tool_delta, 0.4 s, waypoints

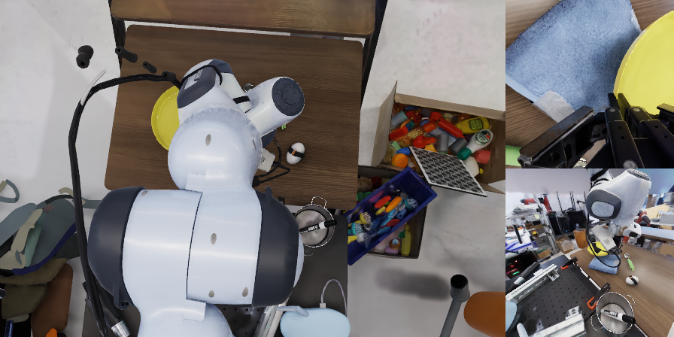R -77 1093 319, -39 92 10, -89 -40 23, 4. Camera 1169, -1 98 20, 100 1 0

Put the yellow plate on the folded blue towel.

R524437463499500500496
